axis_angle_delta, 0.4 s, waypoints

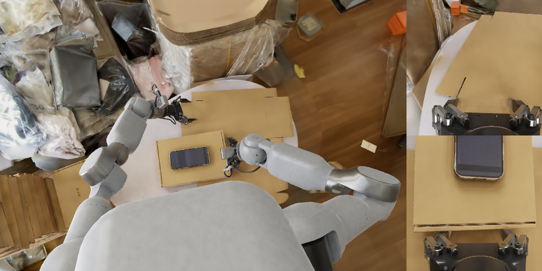R 303 -207 34, 18 16 -97, 98 -5 17, 87. L 543 -101 12, 7 -75 -66, -99 -10 1, 88. Camera 103 -52 1196, 25 -6 -97, -21 -98 0

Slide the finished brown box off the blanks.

right position: 1.2 6.7 0.2; rotation: 0.11 -0.12 0.99 2.6; gripper: 8.8
left position: -0.5 0.7 -0.9; rotation: 0.80 0.60 0.04 1.2
